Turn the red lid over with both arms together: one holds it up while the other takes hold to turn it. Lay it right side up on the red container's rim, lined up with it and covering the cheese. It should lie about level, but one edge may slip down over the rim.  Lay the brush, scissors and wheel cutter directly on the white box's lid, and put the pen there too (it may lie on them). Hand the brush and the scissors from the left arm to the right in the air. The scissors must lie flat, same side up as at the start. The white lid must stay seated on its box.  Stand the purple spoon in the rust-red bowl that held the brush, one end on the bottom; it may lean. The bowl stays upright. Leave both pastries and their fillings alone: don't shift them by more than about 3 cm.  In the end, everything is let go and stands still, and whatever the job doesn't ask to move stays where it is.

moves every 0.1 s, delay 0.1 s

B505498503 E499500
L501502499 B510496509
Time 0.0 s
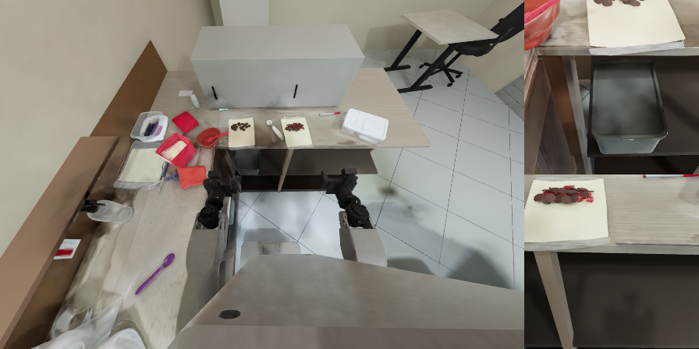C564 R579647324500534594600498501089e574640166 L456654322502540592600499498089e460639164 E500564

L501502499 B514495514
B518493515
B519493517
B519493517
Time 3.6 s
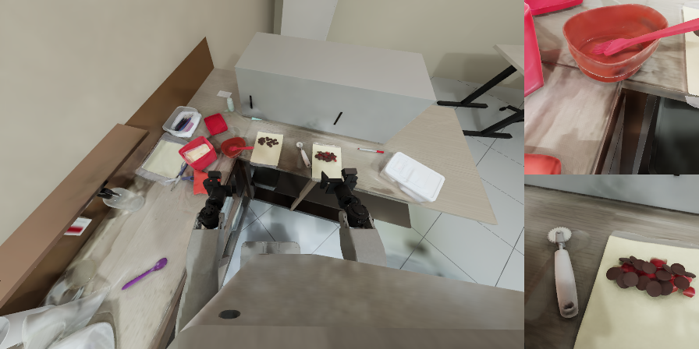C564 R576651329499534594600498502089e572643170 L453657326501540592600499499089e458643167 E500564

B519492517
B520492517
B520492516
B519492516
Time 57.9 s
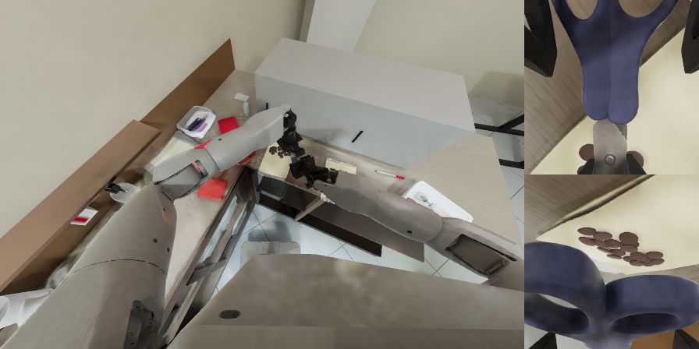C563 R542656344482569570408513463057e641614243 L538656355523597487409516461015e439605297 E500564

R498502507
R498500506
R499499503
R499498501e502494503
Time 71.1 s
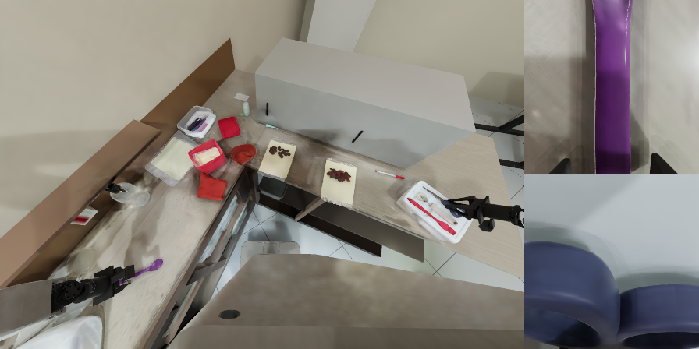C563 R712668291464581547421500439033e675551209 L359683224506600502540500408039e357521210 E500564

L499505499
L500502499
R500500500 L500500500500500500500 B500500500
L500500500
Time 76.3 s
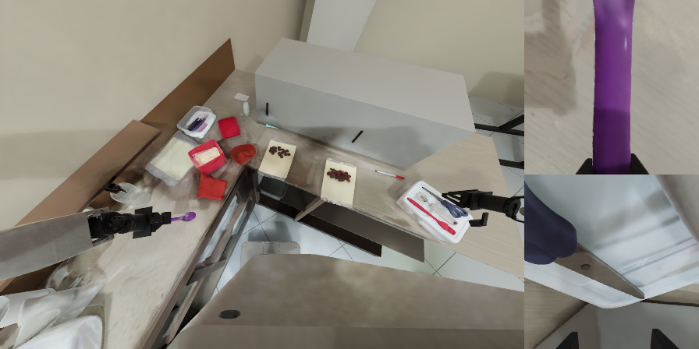C563 R704658300482582554402483494036e675533208 L396660279510598518513516402017e357519214 E500564

R491496509498512503500 L517491524502504500490
R491497509498512503500e499492504 L518491526503504499490
R491497510497514503500e499493504 L517491527503504500490
R493498506497512503500 L515492523502503500490e498511508
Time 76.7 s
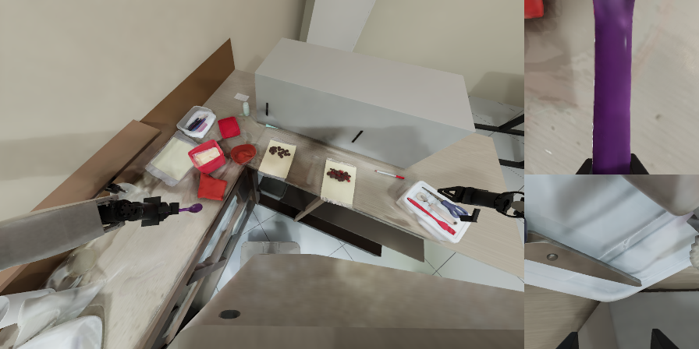C563 R701656306489582556403478513036e675532208 L404657289512597519507519402017e356525216 E500564

R491501502496512504500 L517491527503503500490e498513509
R492498507497514503500 L516492525502504501490
R490497508498511503500 L515495519501504500490
R489497509498512503500 L517495522501504499490
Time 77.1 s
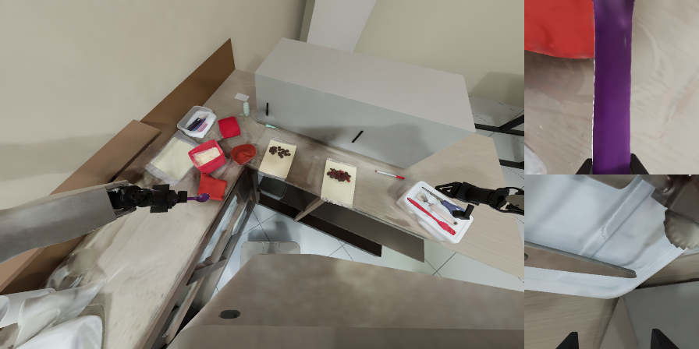C563 R699657306494585553408475530036e675531209 L412654300514596523502523403017e355532219 E500564

R490497511497514503500 L516492527502504500490
R489497510498511504500 L514491527504503500490
R489497510498512504500 L517492525503503500490
R491498509497514503500 L517492527502503500490
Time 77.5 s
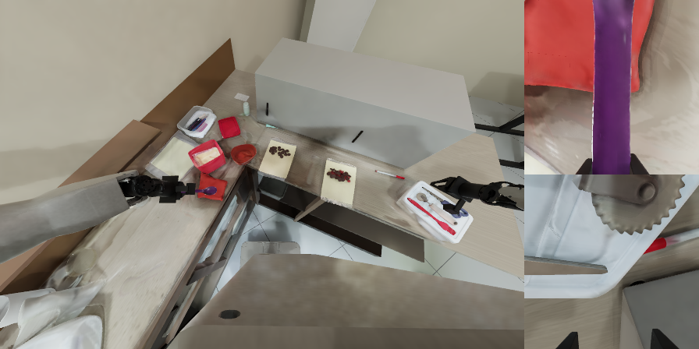C563 R697656310501586551416473548036e675532209 L418652308515596524496525403017e355543221 E500564

R489498509498511503500 L515492526503503500490
R487497511499511504500 L518491528503503499490
R490498510497514504500 L517491527502504500490
R489498511497515504500 L519490533503504500490
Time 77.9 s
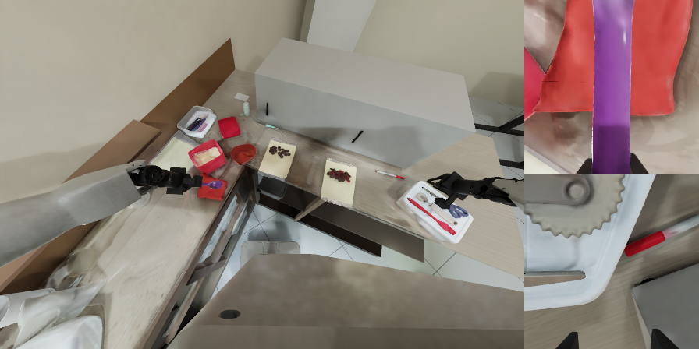C563 R694657313506588546428472564036e675535209 L424650318516595526491527404017e356556224 E500564

R487496513498515504500 L522488534504504499490
R487497512498515504500 L522489534504504499490
R487497511498515504500 L521489534504504500490
R487498512498515504500 L521489535503504501490
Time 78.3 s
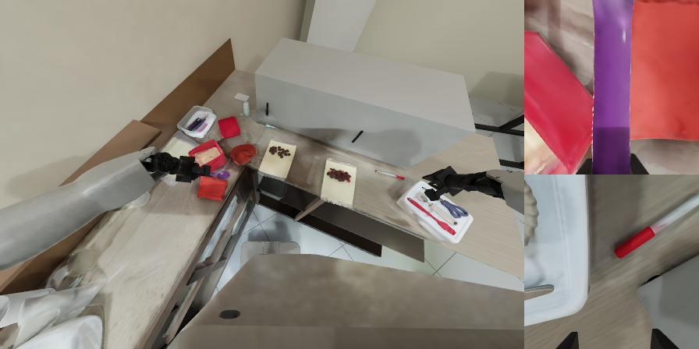C563 R690656317511590542445470578036e675539210 L433648330518594529486531406017e360572230 E500564

R488498512497515504500 L521488535503504502490
R487498512498515504500 L521488537503504503490
R487497512498515504500 L520490535502504504490e522534529
R488498511498515504500 L520491536502504505490e524531533
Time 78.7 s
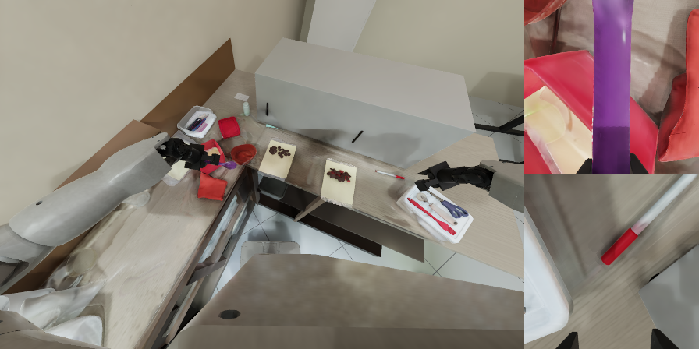C563 R686656321514593535465472589036e675545211 L440645343514594530479533408017e367585240 E500564

R488497512498515504500 L521492536502504506490
R488497512497516504500 L519493536500505509490
R487498512497516505500 L518490539500504510490
R488498513498515505500 L516491540500504513490
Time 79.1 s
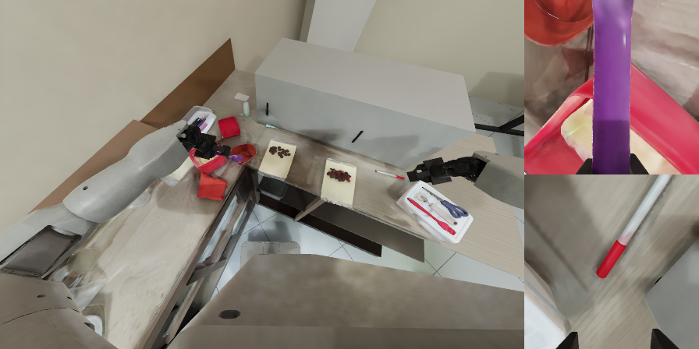C563 R681656325516595528487474596036e675553214 L447645355504596529470529409017e378595254 E500564

R488498512498515504500 L515493540500503516490
R489498511498516504500 L513496536498503518490
R488498512498515504500 L511496533498502518490
R492498508499509503500 L506494522499501511490
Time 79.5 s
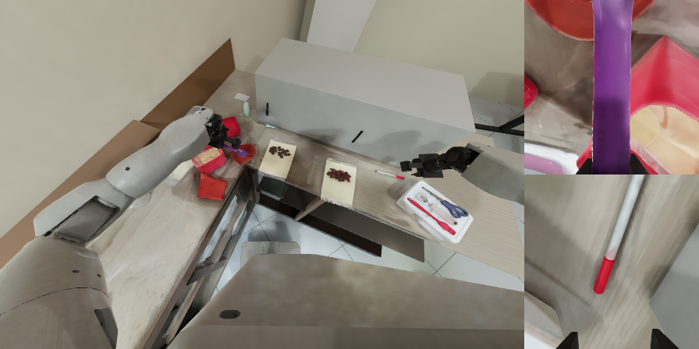C563 R678656329517596521509477597036e673560217 L451646368481595527460518410017e390598270 E500564

R493498508499508503500 L504495518499501510490
R493498506498509503500 L498497515498500512490e512485525
R494496508498510502500 L498502515498500513490e513483526
R495495507500506502500 L502495512499500507490
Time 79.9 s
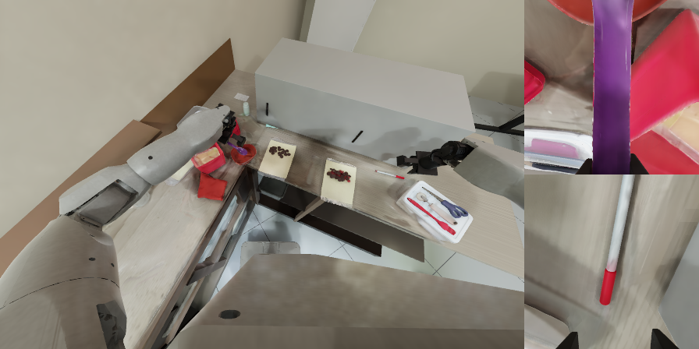C563 R676656331516597517522479595036e672566219 L453649372467592523457507410017e397597279 E500564

R495498504499505502500 L500490514501500506490
R497498502499505501500e497510502 L498493511500500506490
R497498503499505501500 L496498509499499507490e506486514
R496500503499505501500 L499500507499500507490e506484515
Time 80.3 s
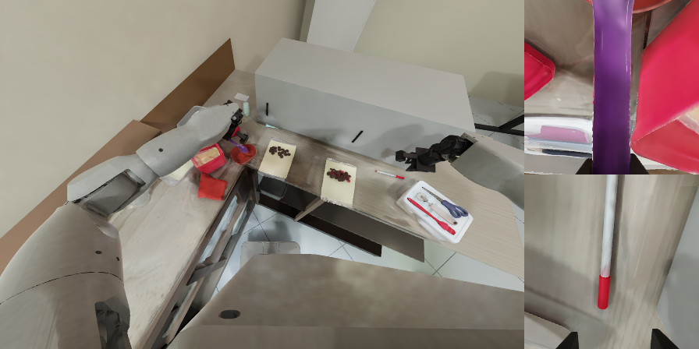C563 R675652335516597519528478593036e671569221 L454647377460589524456505410017e401594285 E500564

R494507496496505502500 L500497509499500507490
R494503500498505502500 L499491512500499506490
R497498503500503501500 L498493509501500504490
R499497502 L498497503e499488506
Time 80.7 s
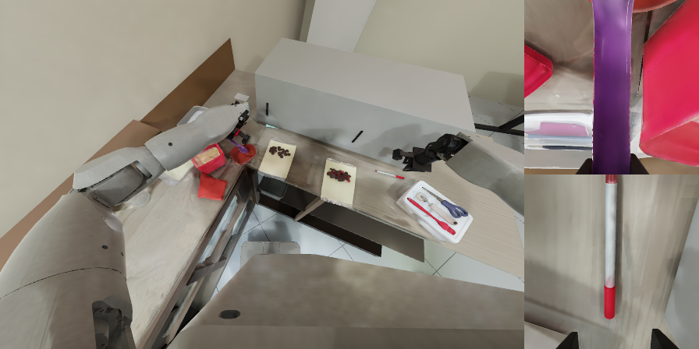C563 R672657334514598514533482593036e670572222 L455647380454585524456501410017e404591290 E500564

R500497501 L496498500e496489503
R501497500 L494497499
R501496500 L493493503
R500497500 L494496500
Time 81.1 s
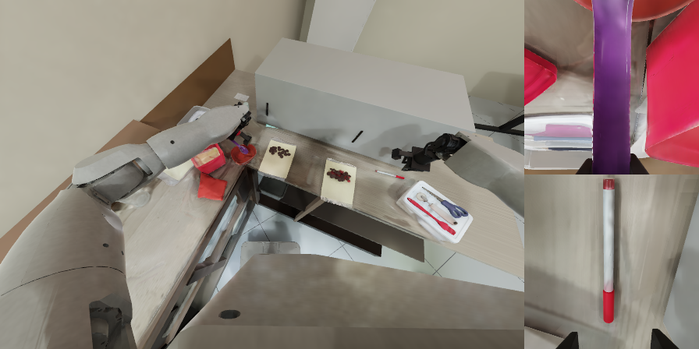C563 R672657334514598514534482592036e670573223 L456648380453585524454500411017e405589291 E500564

R500498500 L495498499
R500498500 L498499499
L499499500
hold
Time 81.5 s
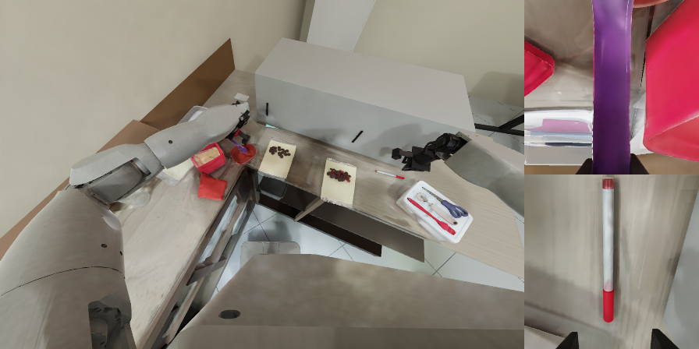C563 R672656334514598514534482592036e670573223 L454647380453585524455500411017e404589291 E500564

L500498500
L501498500
L500498500
L500498501
L500498500
R500498500 L500498500
L500498500
hold
R501504500 L502499502500503500490
R503510500 L504500505500507500490
R505522501 L507501508499514500490
R505531502500500501500 L509503510499519501490e495489502
R502537501 L510503510500521501490e494487501
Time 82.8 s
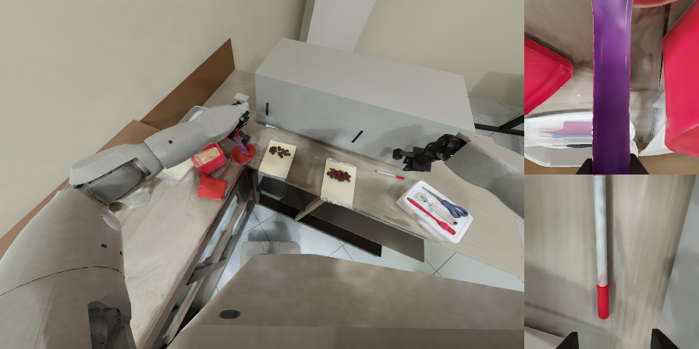C563 R676661335515598514535481592036e669576224 L457649383458585531441500419017e404588291 E500564

R502538501 L510499511500521501490
R503530502500501500500 L509497512500518500490
R503525501 L507499510500516500490
R503520502 L509502508500517500490
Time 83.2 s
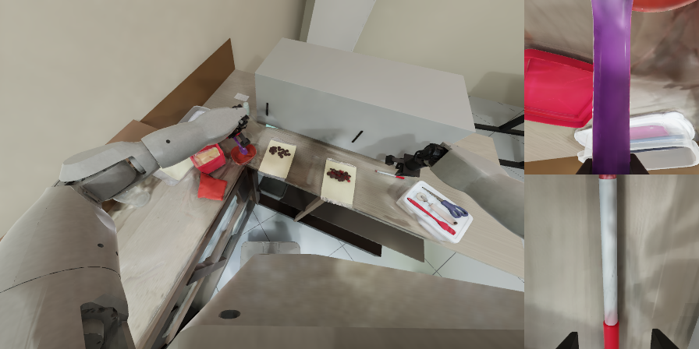C563 R677674335514598513536483592036e666584226 L461649388467585542422501437017e402585291 E500564

R503518503 L510505506499519501490
R503516503 L511506505499520501490
R501514503 L513505505500519500490
R500510502 L513504505500519500490
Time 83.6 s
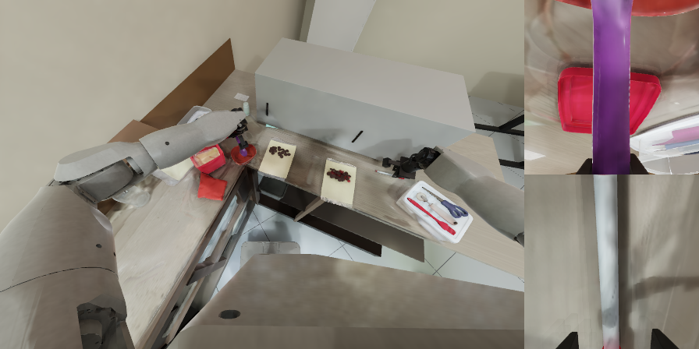C563 R679680335514598513537483591036e664588227 L466652390480585549408500461017e400584290 E500564

R500507502 L513505503500519501490
R499504502500499500477 L513506503500519501490
R499503501500499500477 L512506503500518500490
R498502501500499501487 L510505503499516500490
